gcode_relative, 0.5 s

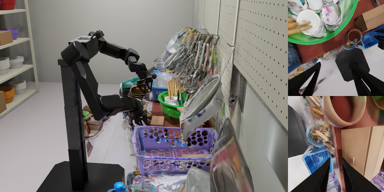R 397 -105 42, 42 12 -90, 90 -10 41, 30. L 388 158 192, 32 -13 -94, -41 -91 -1, 79. Camera 579 -1761 853, -11 93 -34, 99 11 0

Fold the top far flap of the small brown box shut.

T1 G91 G1 X-5.2 Y-32.5 Z100.8 A0.1 B0.0 C0.2 S90.3
T2 G91 G1 X0.0 Y0.0 Z0.0 A0.0 B0.0 C0.0 S78.5
